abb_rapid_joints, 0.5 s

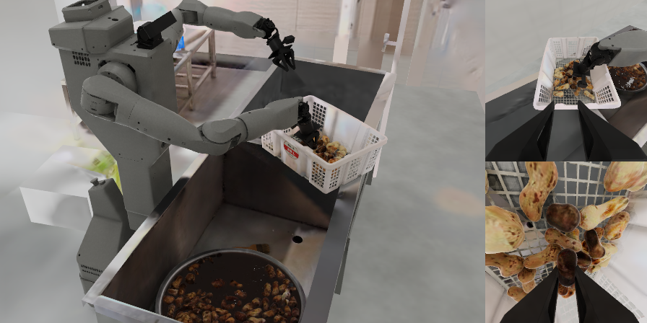R joints -71 5 83 56 26 -8 66, 671 281 45, 29 22 -93, 54 76 35, 22. L joints 68 104 -66 -116 80 35 24, 511 447 313, 66 -43 -61, -55 -84 -1, 39. Camera 968 -1457 1149, -28 78 -56, 94 34 0
T_ROB_R: MoveAbsJ [-70.8,4.5,83.3,56.3,26.2,-8.1,66.2], vmax, fine, tool0;
T_ROB_R: g_MoveTo 22.1;
T_ROB_L: MoveAbsJ [67.9,104.1,-66.0,-116.2,80.4,34.8,24.4], vmax, fine, tool0;
T_ROB_L: g_MoveTo 39.1;

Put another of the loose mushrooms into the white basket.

T_ROB_R: MoveAbsJ [-70.8,4.5,83.3,56.3,26.2,-7.9,66.3], vmax, fine, tool0;
T_ROB_R: g_MoveTo 36.2;
T_ROB_L: g_MoveTo 40.1;
